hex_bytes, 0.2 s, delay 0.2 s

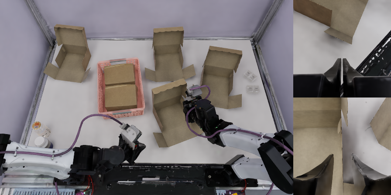R 166 895 458, -29 50 82, 94 -2 35, 29. L -33 839 271, 71 38 59, 69 -18 -70, 2. Camera 956, -2 87 50, 100 2 0

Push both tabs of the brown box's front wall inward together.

8007F57FB800800800A6C800800800800800800F7E
